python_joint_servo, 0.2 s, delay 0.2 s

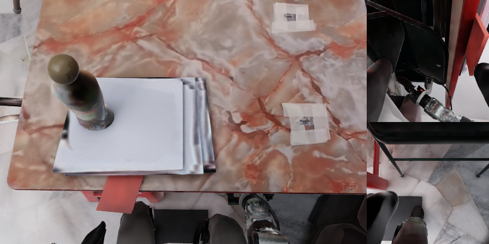R joints -14 -2 -10 77 -2 -9 4, 222 -183 137, 55 -3 -84, -1 -100 3, 75. L joints 40 26 0 28 -74 21 -70, 93 174 291, 87 -48 -14, 9 -14 99, 76. Camera 74 -7 1065, 34 0 -94, 1 -100 0
right.servo_j([-0.242, -0.042, -0.176, 1.347, -0.032, -0.163, 0.068])
right.gripper.move(0.075)
left.servo_j([0.697, 0.446, -0.003, 0.480, -1.300, 0.375, -1.214])
left.gripper.move(0.076)

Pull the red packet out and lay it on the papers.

left.servo_j([0.788, 0.477, -0.021, 0.377, -1.427, 0.424, -1.308])
